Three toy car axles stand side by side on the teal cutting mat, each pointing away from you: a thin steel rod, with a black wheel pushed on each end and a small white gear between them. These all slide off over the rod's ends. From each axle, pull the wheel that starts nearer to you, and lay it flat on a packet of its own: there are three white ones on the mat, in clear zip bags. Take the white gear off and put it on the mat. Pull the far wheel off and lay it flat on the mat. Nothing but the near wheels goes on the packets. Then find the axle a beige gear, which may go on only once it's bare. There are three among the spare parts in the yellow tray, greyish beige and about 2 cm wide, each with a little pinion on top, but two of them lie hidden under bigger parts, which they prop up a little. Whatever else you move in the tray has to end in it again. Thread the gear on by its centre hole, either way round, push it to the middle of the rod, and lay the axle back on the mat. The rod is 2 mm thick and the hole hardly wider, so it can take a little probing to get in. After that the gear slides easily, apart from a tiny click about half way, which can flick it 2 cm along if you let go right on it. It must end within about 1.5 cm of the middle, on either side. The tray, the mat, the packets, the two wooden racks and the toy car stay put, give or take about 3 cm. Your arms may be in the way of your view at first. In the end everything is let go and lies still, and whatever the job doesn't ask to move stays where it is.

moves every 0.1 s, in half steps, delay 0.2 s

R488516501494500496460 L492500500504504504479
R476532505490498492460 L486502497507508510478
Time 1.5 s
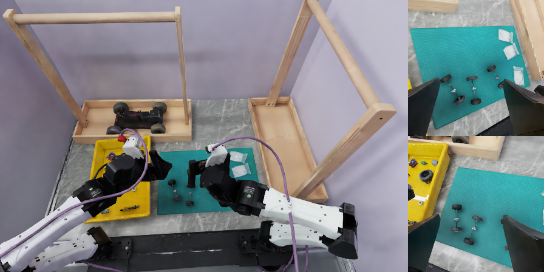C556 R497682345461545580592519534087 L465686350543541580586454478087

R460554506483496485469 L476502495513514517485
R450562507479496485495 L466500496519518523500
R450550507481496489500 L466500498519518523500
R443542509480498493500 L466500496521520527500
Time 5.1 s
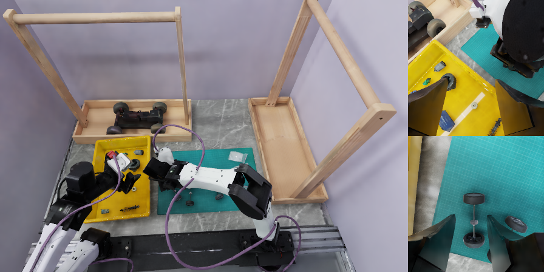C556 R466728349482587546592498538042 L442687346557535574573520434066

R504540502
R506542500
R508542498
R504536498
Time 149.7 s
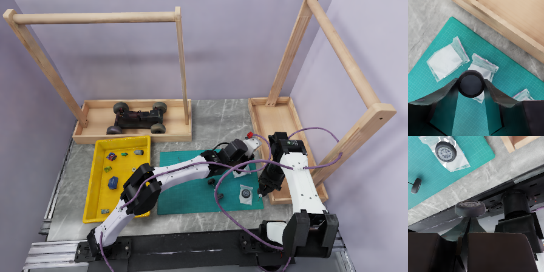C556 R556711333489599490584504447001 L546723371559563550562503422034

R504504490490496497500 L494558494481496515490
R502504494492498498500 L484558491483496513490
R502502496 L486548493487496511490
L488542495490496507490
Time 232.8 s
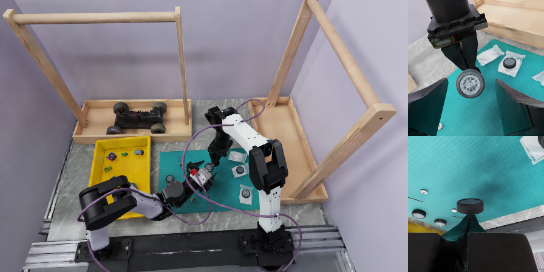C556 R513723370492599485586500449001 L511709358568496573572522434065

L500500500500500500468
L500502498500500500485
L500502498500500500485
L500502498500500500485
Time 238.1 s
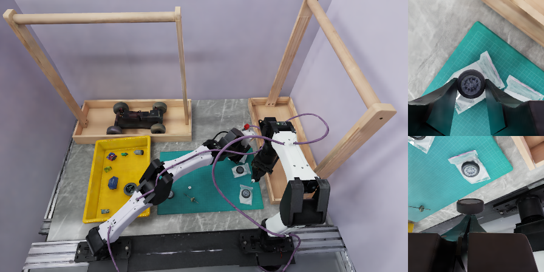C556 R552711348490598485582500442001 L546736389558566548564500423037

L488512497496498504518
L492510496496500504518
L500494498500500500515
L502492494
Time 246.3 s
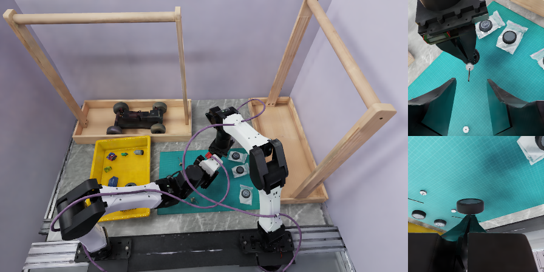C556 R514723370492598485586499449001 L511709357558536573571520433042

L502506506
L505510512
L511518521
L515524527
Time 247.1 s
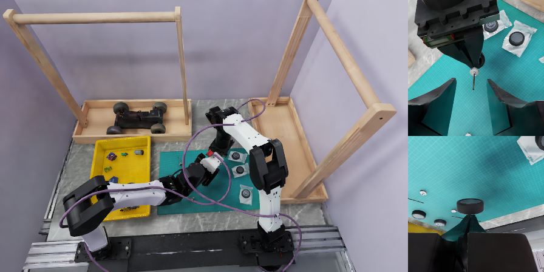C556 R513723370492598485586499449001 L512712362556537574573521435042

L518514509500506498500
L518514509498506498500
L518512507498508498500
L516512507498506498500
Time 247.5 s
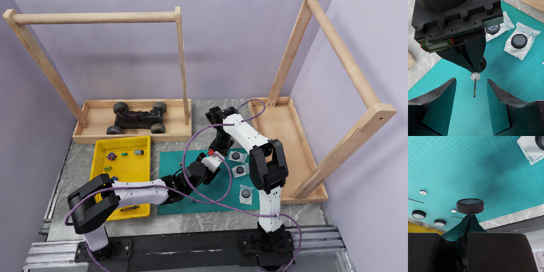C556 R513723370492598485586499449001 L513714364556536575573521435042

L514510503498506498500
L514508499498506500500
L512506497498506500500
L512504497498508500500
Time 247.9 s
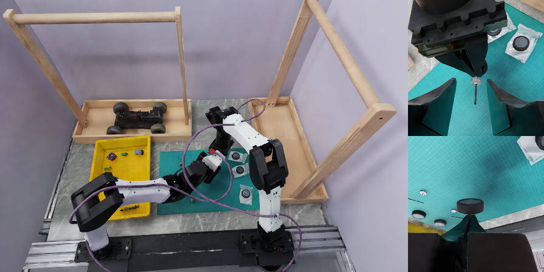C556 R513723370492598485586499449001 L513715365556536575573521436042

L510508497498506500500
L508508494498506500500
L508508496
L506504496
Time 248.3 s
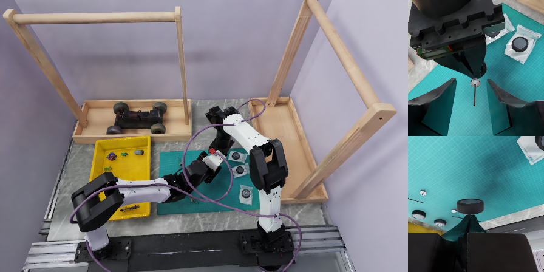C556 R513723370492598485586499449001 L514715365557536574573521435042

L504502498498504498460
L502500500500502498460
L500498500500500500471
L498498500500500500489
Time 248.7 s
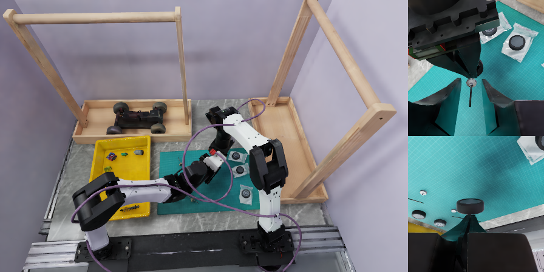C556 R514723370492598485586499449001 L515715365558536573571520433012

L498498500500498500489
L498498500500500500489
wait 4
L496494496
L493490490
L487480481
L481470471
L478462461
L474458457
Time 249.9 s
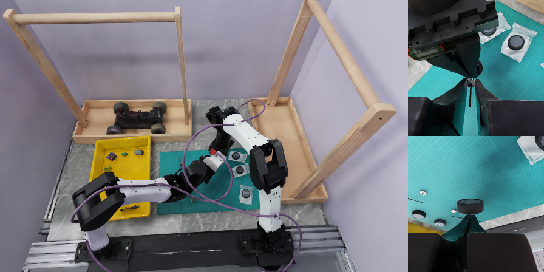C556 R513723370491598484586500449001 L514715364558537572571520433012

L472460457
L472464459
L472466459
L470468458
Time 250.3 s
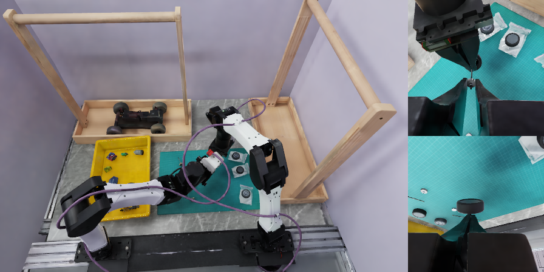C556 R513722370491598484586500449001 L512709359559536572570521432012

L462476450494496504490
L449496443487494511490
L435540439471494523490
L425576438458494532490
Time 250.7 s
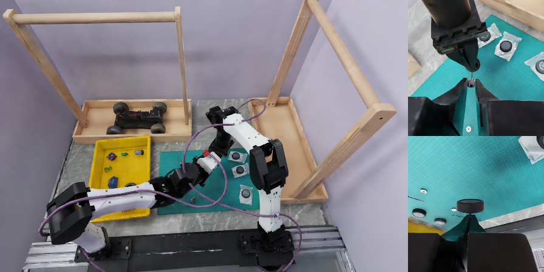C556 R513722370491598484586500449001 L511699355562532572570519432012

R508502502506494496500 L419604440448494539490
R518500505510488495500 L419614436444498543490
R536496508520476493499 L419606436442498543490
R550490509526464491499 L419590438442498539490
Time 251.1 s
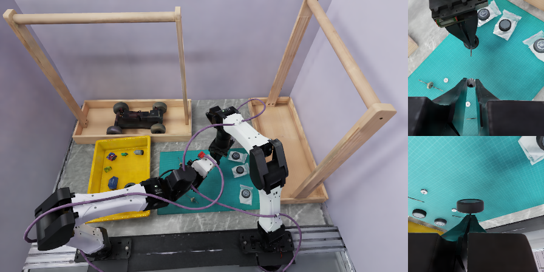C556 R514723370492599486586500449001 L502706347556551566569516429011

R561480513535456490500 L425578438442498535490
R563468521540452492500 L427578436442498535490
R563470525542450492500 L425582434440498537490
R561476525542448492500 L423588430440498539490
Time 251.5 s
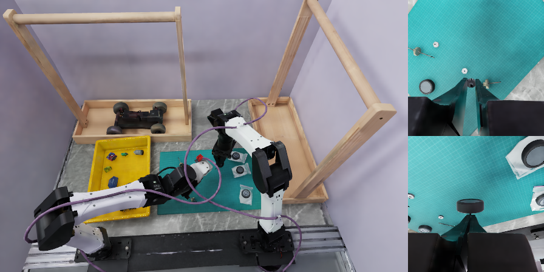C556 R520723370498600495594500465001 L493716342546572551567509427012

R549482524542448494500 L427588434444498537490
R537482524544446498500 L435584439450498534490
R521482525546448502500 L450572449463498524490
R509482524546448506500 L460566458471498519490
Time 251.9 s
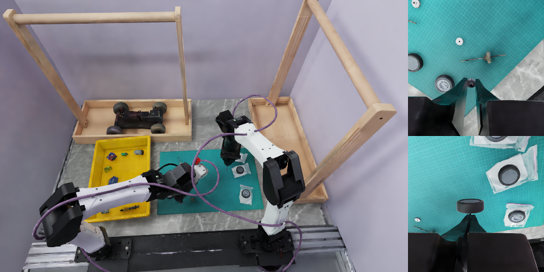C556 R528722369500599510599502486001 L485727336534588533567502426012

R497482524546448510500 L468556466479498513490
R491482524545448514500 L467560470483498513490
R485482523545448516499 L469558472485498513490
R479480521545446520499 L473554477487498511490
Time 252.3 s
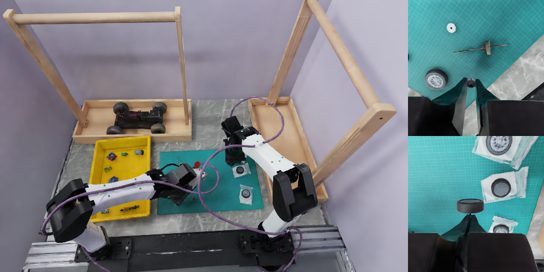C556 R530722369494596526600504509001 L483732333531591526567499425012

R475478523545444520500 L475546479490496509490
R473478523545444522500 L475542479492496510490
R471476523545444522500 L473538479492496510490
R469474520547444522499 L473534479492496510490
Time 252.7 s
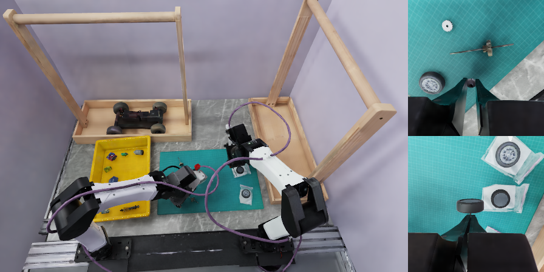C556 R530723368481591537595507531001 L483736333530592525566499425012

R467472518547442522500 L473530479492498510490
R467470516549442522499 L473530479491496512490
R467468516549442522500 L471528477489496511490
R467468514549440522499 L471528477489498511490
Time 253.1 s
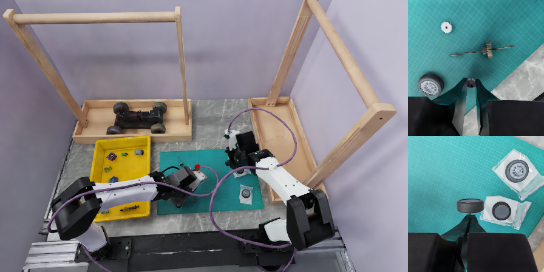C556 R529723367465583544585508552001 L484736333531591526567498425012

R465466514549440522499 L473526479492498510515
R465464512551440523499 L479518483494498508515
R464464508551438523499 L487508489496498506513
R464462504553438523499 L494502494
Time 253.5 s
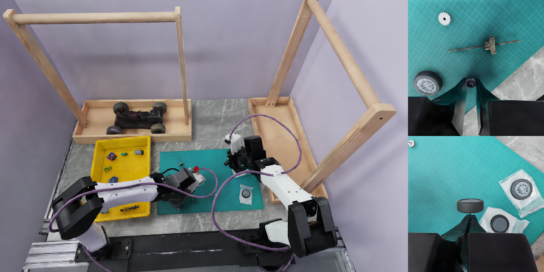C556 R528724367450573546572506570001 L481740331528593523567499426024

R464460502553438523500 L496500496
R466462500553438523499
R468464500543450518499
R472468501533462516500
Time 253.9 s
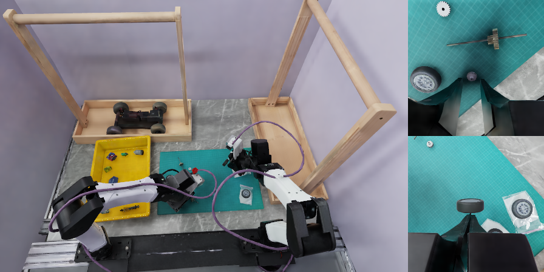C556 R526723367434561544554498584001 L480740330526594522568499427025

R476476499521474511500 L504496502
R482482497516482509500 L504496502
R484488495512484509500 L504496502
R484488495510486508500 L504496504
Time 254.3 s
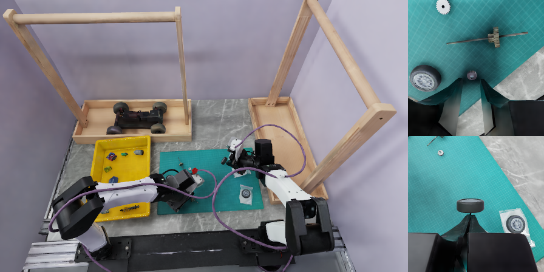C556 R525720367428555543546491589001 L479740330525594522568499427025

R488490495508490506500 L504496504
R492494498506492504500 L504496504
R496496498 L504496502
L504496502
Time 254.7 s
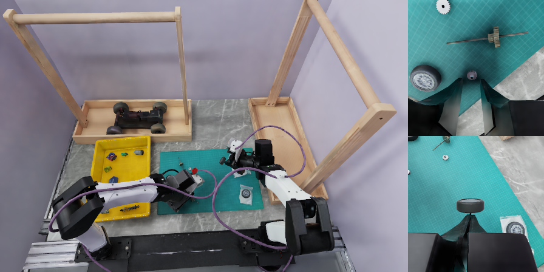C556 R523719367424551541541489590001 L479740330525594522568499427025

L504496502
L504496502
L504496502
L504498502
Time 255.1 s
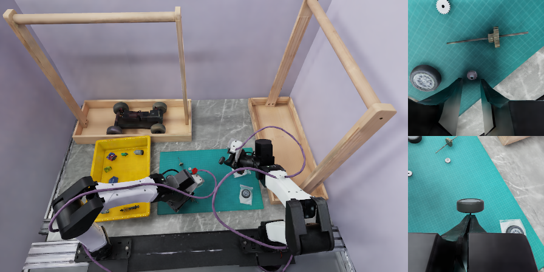C556 R523718367423549540540488591001 L479740330526594522568499427025

L504498502
L504498502
L504498502
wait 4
L500488500
L500476500
L500452502
L498432502498502498500
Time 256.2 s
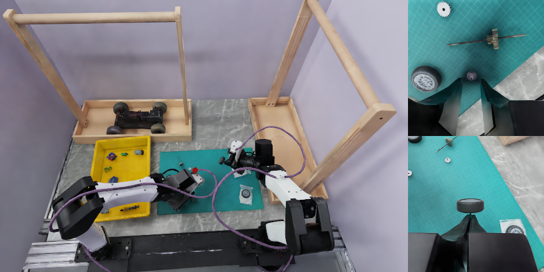C556 R523718367423550540540488591001 L480739331526594522568499427025

L501418518495502486540
L504414534493504476540
L498438532491504480528
L504452540489508473500
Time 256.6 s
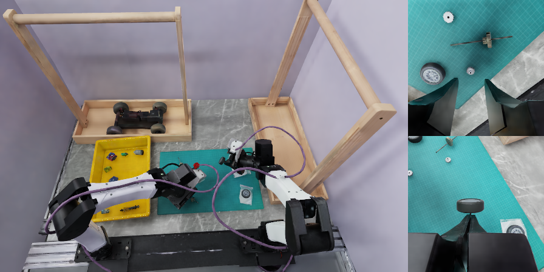C556 R523719366423550540540488591001 L482729334531592522568494427063

L514460543486514465500
R496498504 L521456559484516455500
R490496505 L528452574487514449500
R478490509 L538454572487518447500
